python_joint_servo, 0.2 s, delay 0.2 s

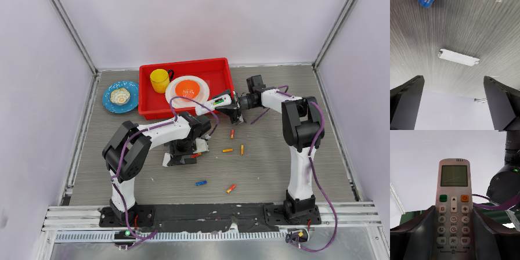R joints 12 124 84 -25 -83 116, 389 -42 174, -16 98 -10, -99 -16 0, 47. L joints -45 109 74 -64 -15 31, 236 152 46, 7 30 -95, -97 -18 -13, 83. Camera -176 18 947, 50 3 -86, -1 -100 -4
right.servo_j([0.218, 2.160, 1.465, -0.430, -1.446, 2.018])
right.gripper.move(0.047)
left.servo_j([-0.791, 1.905, 1.291, -1.116, -0.268, 0.549])
left.gripper.move(0.083)

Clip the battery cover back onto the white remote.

right.gripper.move(0.036)
left.servo_j([-0.809, 1.892, 1.249, -1.126, -0.269, 0.879])
left.gripper.move(0.084)
